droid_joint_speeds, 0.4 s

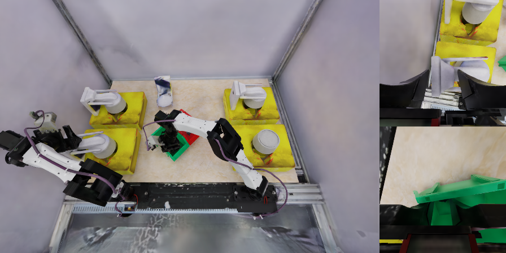R joints 55 133 110 -60 -28 -64, 219 106 29, -34 35 -87, 84 53 -11, 40. L joints 68 70 67 -55 41 47, 191 524 219, 76 12 -63, 15 -99 -1, 74. Camera -111 -23 857, 49 3 -87, 0 -100 -3

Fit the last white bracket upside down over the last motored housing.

[0.00, 0.00, 0.00, 0.00, 0.00, 0.00, 1.00, 0.00, 0.06, 0.22, -0.22, -0.02, 0.01, 0.00]
